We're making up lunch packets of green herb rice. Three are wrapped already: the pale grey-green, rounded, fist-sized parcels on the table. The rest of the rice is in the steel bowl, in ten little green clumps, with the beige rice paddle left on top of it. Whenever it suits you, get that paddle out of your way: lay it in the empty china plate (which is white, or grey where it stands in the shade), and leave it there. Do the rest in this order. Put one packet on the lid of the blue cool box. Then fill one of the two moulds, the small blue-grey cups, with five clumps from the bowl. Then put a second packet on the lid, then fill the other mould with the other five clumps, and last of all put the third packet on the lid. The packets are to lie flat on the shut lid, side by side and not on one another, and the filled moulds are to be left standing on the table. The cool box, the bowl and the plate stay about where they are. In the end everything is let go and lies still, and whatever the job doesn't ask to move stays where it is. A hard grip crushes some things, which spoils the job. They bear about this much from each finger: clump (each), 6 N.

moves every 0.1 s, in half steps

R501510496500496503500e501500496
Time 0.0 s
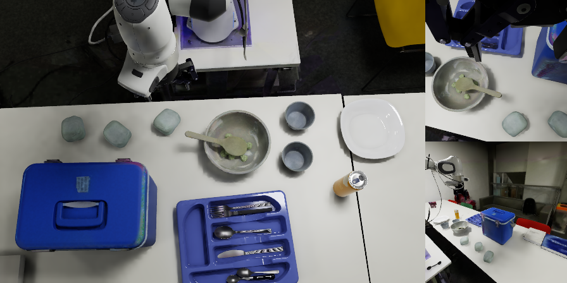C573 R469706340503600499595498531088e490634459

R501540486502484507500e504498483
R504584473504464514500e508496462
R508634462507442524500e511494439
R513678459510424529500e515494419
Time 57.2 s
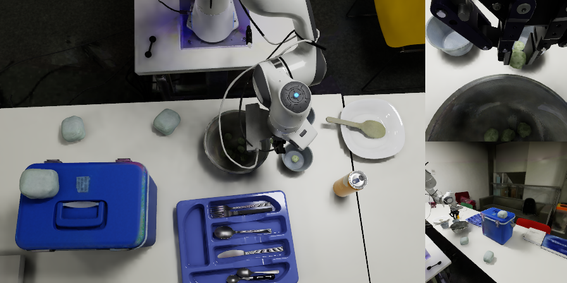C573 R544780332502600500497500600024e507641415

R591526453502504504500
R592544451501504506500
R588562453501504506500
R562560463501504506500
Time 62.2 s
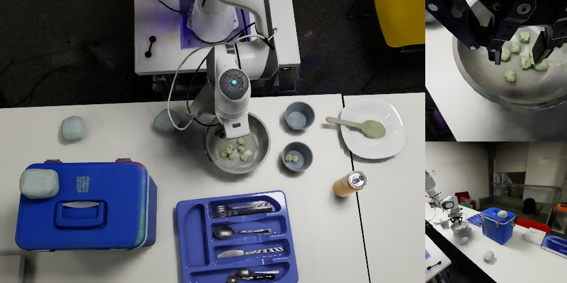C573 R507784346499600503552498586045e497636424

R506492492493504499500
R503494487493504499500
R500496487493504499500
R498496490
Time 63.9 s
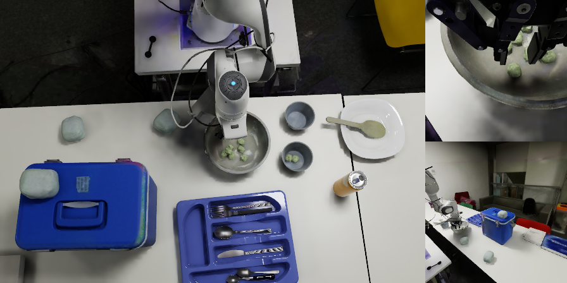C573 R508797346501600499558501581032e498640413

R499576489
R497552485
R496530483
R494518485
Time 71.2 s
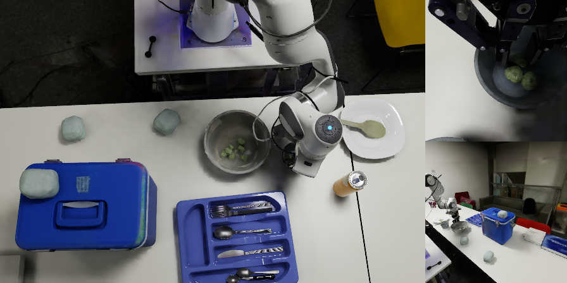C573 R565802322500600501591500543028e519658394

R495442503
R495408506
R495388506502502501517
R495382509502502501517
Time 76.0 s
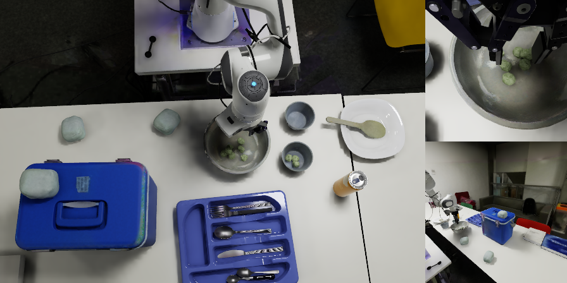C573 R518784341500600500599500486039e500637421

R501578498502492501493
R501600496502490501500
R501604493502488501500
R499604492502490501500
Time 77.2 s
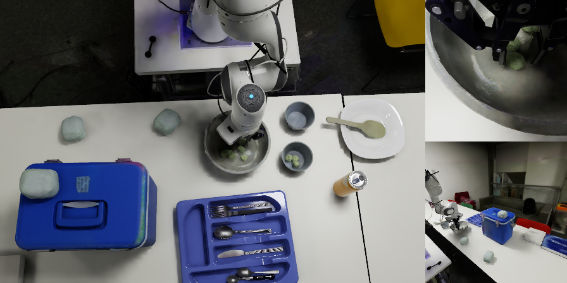C573 R518804341500600499599500490035e504646404

R497532495
R497528497
R497520497
R498508496500500500489
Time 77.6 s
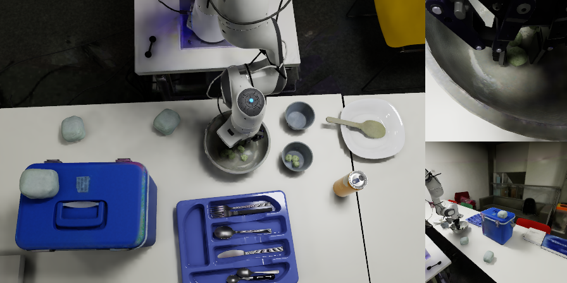C573 R518807341500600500600500491035e505648401

R498500496500500500489
R498498496500500500491
R498498499
hold
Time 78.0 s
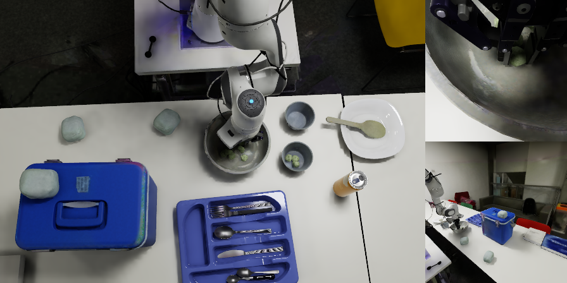C573 R518808340500600500600500491024e505648402

hold
R496482507
R497466510
R497422510
R495380512
R495354512
R495342512
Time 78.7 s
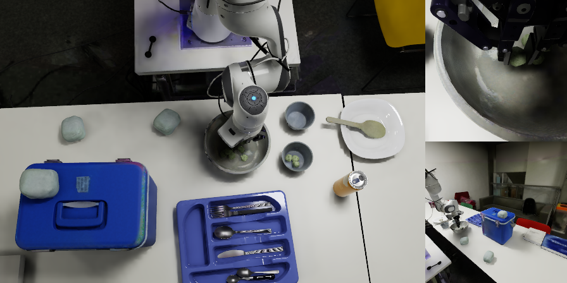C573 R519798338500600500600500491024e504644408

R495382519
R492426525
R493466528
R491490526
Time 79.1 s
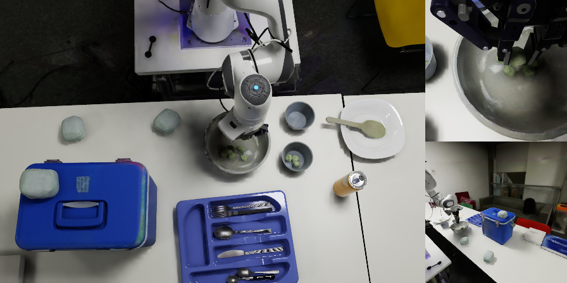C573 R519784338500600499600500491024e501638420

R492496522
R495494519
R496492515
R498490509
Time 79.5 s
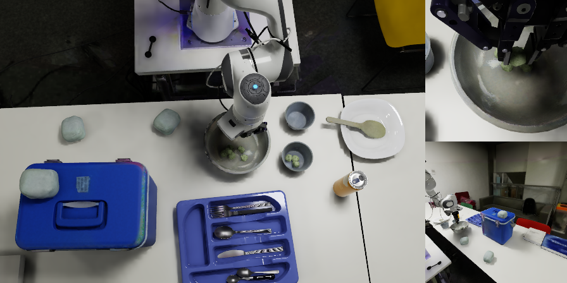C573 R518784340500600500600500491024e500638421

R499492504
R500494503
hold
hold
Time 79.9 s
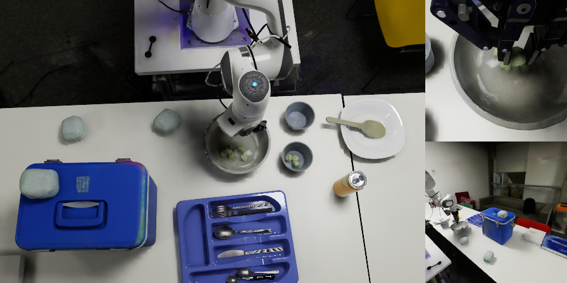C573 R518783341500600500600500491024e500637422

hold
R501502498
R503502497
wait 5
R526502490
R552500484
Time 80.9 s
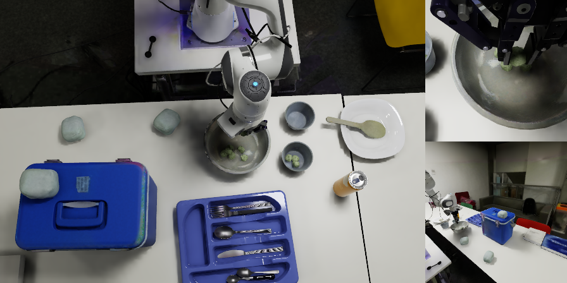C573 R518783341500600500600500491024e500637422

R579498477
R595500472
R602502470
R605504467
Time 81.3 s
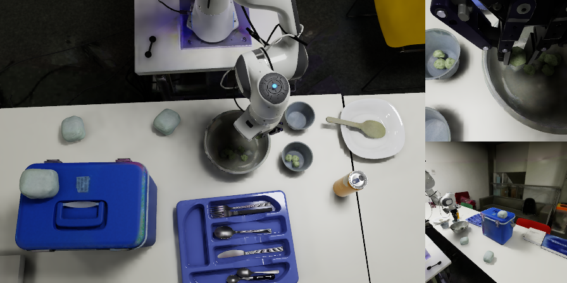C573 R531781338501600499600499493024e503638420

R605506467
R603508466
R603512466
R600516466
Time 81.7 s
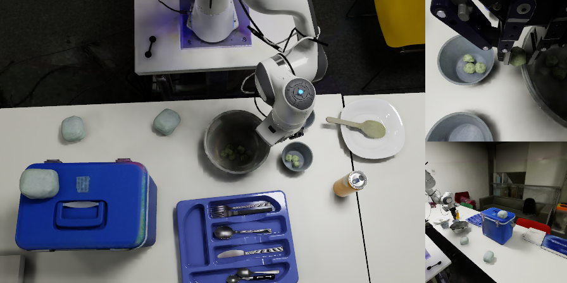C573 R546780334501600500600499493024e507640416

R598520467
R595534467
R592548467
R570572475
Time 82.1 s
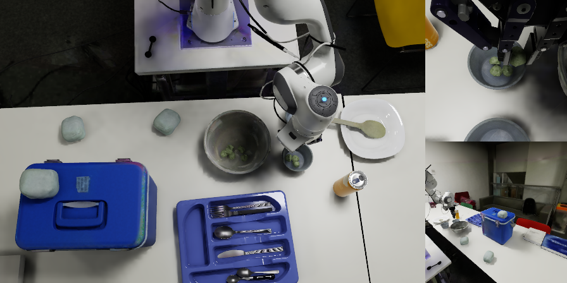C573 R559783331501600500600499493024e512644410

R549592481
R528604485
R518606484
R513580485
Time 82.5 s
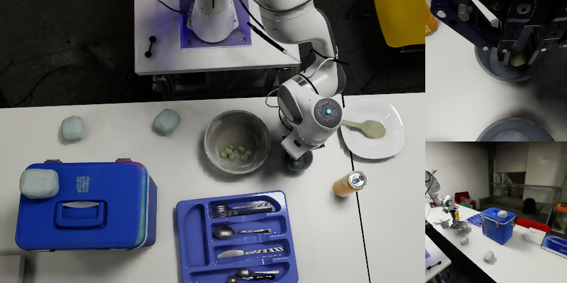C573 R562795330500600502600500493024e516650402

R510552485
R509526486496504502500
R509512486494504501500
R506510492496502502507
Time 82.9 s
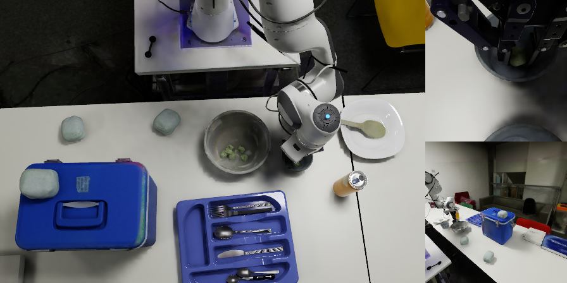C573 R563799329500600501600500491024e518653399

R504510498497502500507
R502510501499502502505
R499508502
R496490505
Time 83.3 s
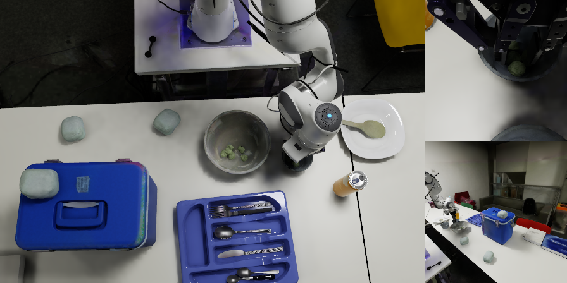C573 R564800329500600500600500491031e519654399

R494472508
R494442508
R492416509
R491402511502500501514
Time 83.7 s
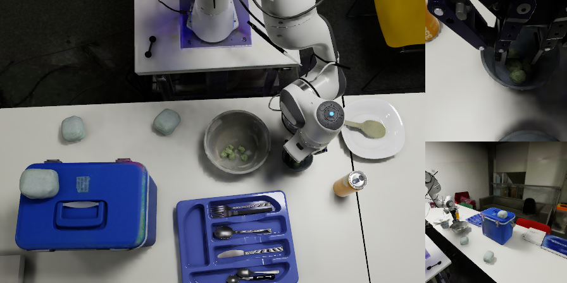C573 R564794327500600499600500491032e518652401

R493400512504500501514
R493426518504500501511
R495456522
R495480525506500499500
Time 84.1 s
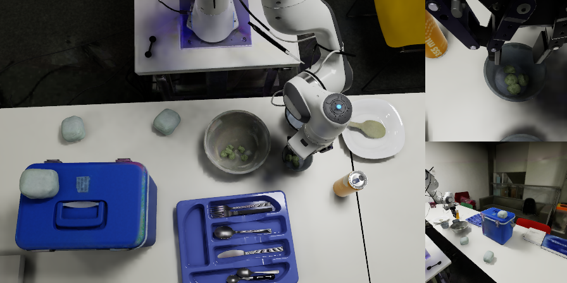C573 R564784325500600497600500491045e516647406

R494494526507500498500
R494498526508500499500
R494498526507500498500
R495496522
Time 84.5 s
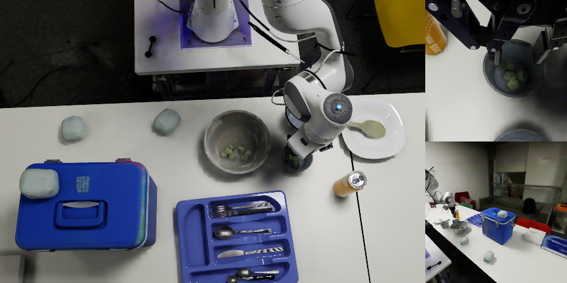C573 R564784327499600499599500490045e515647407

R496494515
R494492508
R495492503
R497496500
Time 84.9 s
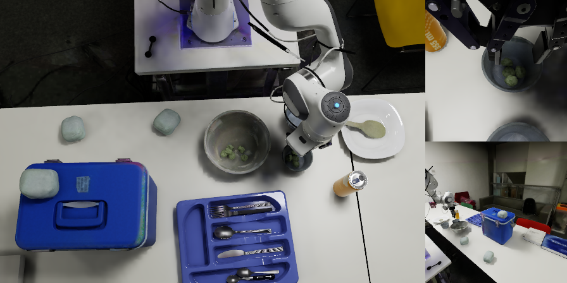C573 R563783329500600500600500490045e515646408

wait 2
R501504498
R503502497
R501502496
R501502496
R501502496
R501502496
R501502496
R474502494499512502500e494498501
R404502494499542502500e471486513
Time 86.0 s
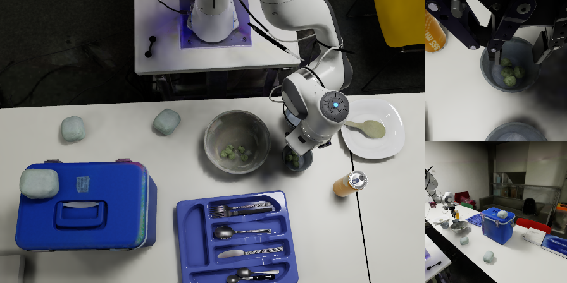C573 R562783329500600501599500488045e513646408

R318502503500582503500e446470531
R252498521499614502500e425458553
R243492542497622500500e420452569
R301486553494600501500e436456571
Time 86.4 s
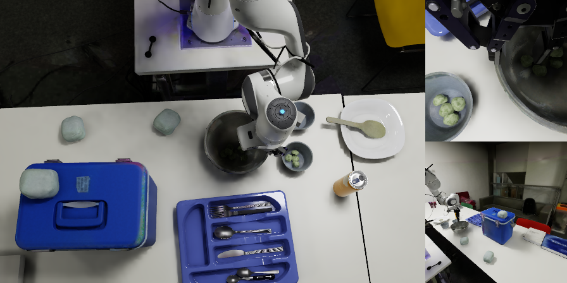C573 R528785329499600503582502443045e505642411

R391484547493564499500e462468559
R465484533493534499500
R503488518493518499500
R511492509496510499500
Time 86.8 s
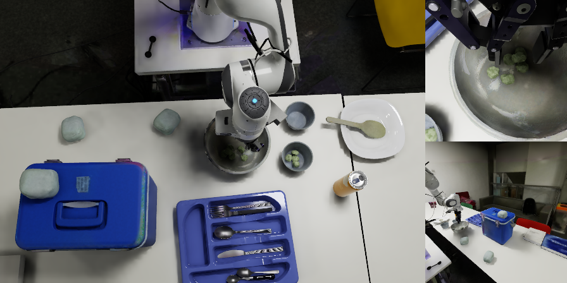C573 R518784334500600502570502429045e501639416

R510494503496508499500
R509496502496506499500
R509496502496504499500
R506496502
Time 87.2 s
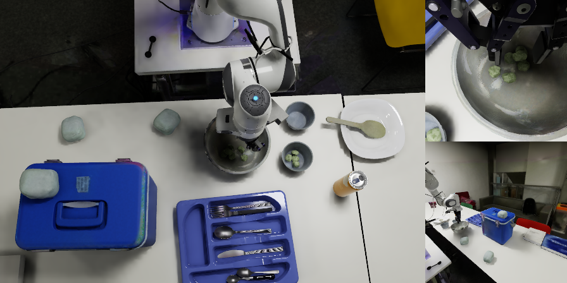C573 R519784334500600501568500427045e501639417

R503496503
hold
hold
hold
